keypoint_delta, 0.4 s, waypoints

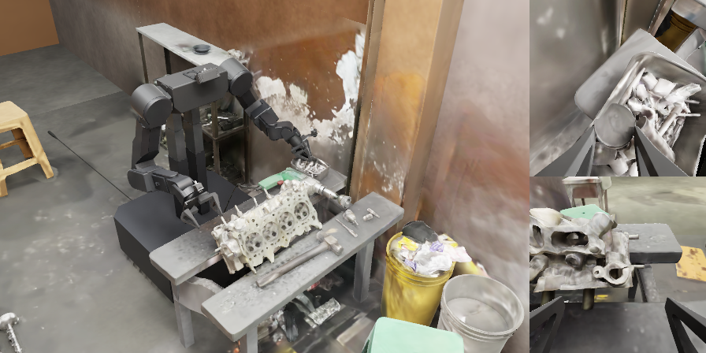R -200 1102 1338, 62 38 -69, -75 2 -66, 99. L 202 1157 1843, 62 77 -12, -12 -6 -99, 36. Camera 1219, 0 56 83, 100 0 0

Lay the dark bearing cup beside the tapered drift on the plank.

L491482504504494502505494480
